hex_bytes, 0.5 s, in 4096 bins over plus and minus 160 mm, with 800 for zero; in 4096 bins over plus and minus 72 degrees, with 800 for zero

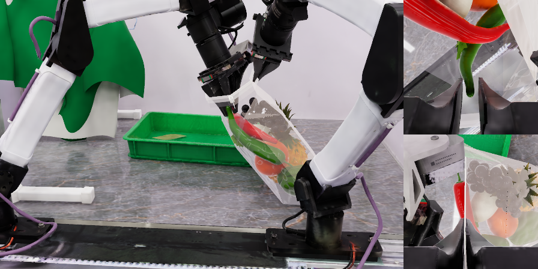R 116 214 947, -19 69 70, 97 26 1, 1. L 58 274 904, 45 88 -13, 74 -45 -50, 15. Camera 489, 0 35 94, 100 0 0

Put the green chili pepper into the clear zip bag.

8007FC8008047FF7FEFFF7FC7FE807804800808FB6
